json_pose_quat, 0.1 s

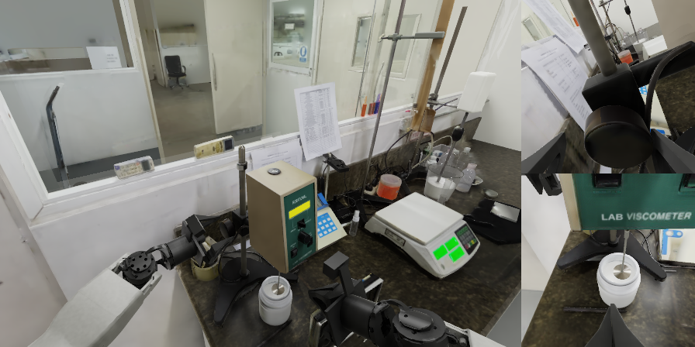R 493 -47 218, 68 56 -46, 63 -77 0, 0. L 671 160 241, 64 -77 0, -70 -58 -42, 67. Base. Camera 150 59 690, 88 0 -48, 0 -100 0
{"right": {"position": [0.493, -0.047, 0.218], "rotation": [0.176, -0.806, -0.287, -0.487], "gripper": 0.000}, "left": {"position": [0.671, 0.160, 0.241], "rotation": [0.155, 0.561, -0.434, 0.688], "gripper": 0.067}, "base": [0.000, 0.000, 0.000]}

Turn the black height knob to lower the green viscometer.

{"left": {"position": [0.671, 0.161, 0.241], "rotation": [0.227, 0.605, -0.372, 0.666], "gripper": 0.068}}
